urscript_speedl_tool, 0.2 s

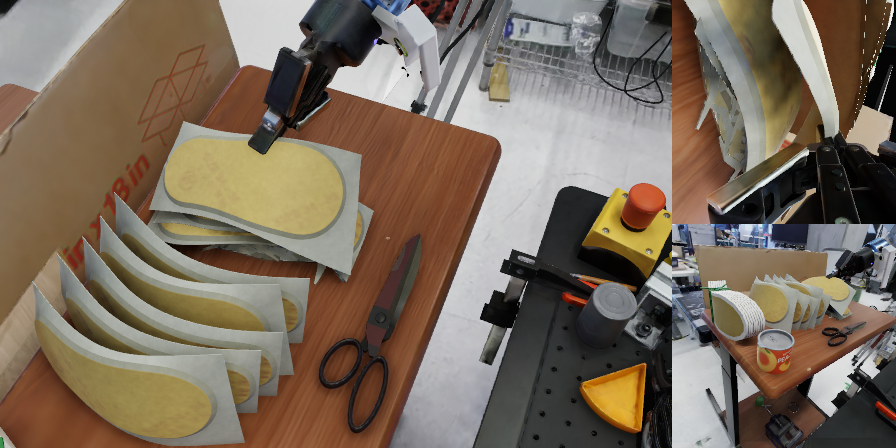R -71 565 511, -56 46 -69, -16 -88 -46, 5. Camera 670, 0 81 59, 100 0 0

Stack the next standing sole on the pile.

speedl(in_tool([0.003, -0.022, 0.013, -0.04, 0.00, 0.01]), a=5)
rq_move(255)
